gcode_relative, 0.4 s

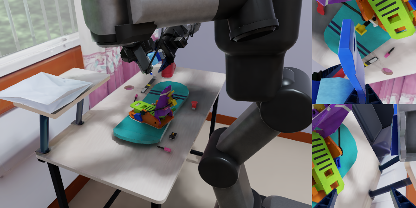R 356 -121 204, 3 92 -40, 46 34 82, 63. L 347 5 253, 1 -56 -83, 71 58 -39, 6. Camera -64 816 601, 35 -79 -50, -91 -41 0

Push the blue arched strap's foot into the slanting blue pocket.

T1 G91 G1 X-0.1 Y52.3 Z32.3 A8.2 B-4.5 C3.3 S63.3
T2 G91 G1 X0.0 Y0.0 Z0.0 A0.0 B0.0 C0.0 S0.0
